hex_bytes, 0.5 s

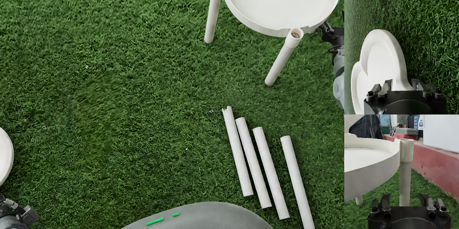R 464 1049 655, 4 34 94, 100 0 -4, 60. L -525 1221 170, -53 61 59, 41 79 -45, 40. Camera 1248, 0 95 31, 100 0 0

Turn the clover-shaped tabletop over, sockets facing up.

8008008008008008006228037F28098047FE7F5FFF
